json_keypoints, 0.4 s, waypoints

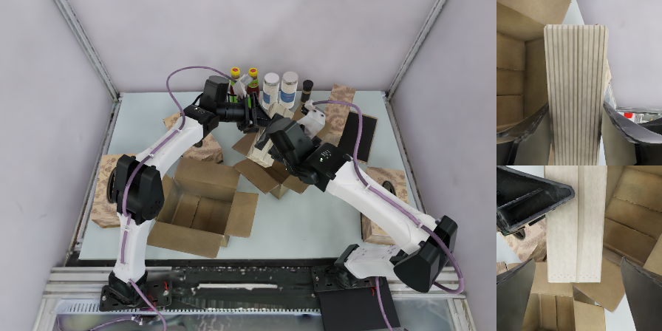R 313 -124 272, 82 0 -57, -32 -83 -46, 84. L 411 -116 233, 14 -93 -34, -38 -37 85, 42. Camera -139 -14 951, 50 -3 -86, -8 -100 -1
{"right": {"points": [214.2, -123.7, 339.8, 329.5, -80.5, 295.8, 296.6, -166.9, 247.9]}, "left": {"points": [394.5, -4.7, 273.8, 399.2, -127.7, 259.6, 422.8, -105.0, 206.6]}}

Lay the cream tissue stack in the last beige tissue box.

{"right": {"points": [222.9, -119.7, 329.3, 341.6, -80.6, 289.9, 306.0, -165.9, 239.2]}, "left": {"points": [394.6, -4.7, 273.7, 401.2, -125.9, 255.3, 421.0, -106.8, 210.8]}}
